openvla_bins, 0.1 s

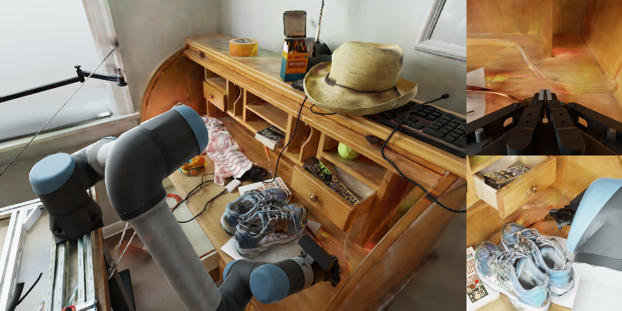R 285 304 763, 75 8 66, 55 49 -68, 1. Camera 856, 0 -81 -58

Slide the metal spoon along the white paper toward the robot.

127 130 125 127 131 132 0
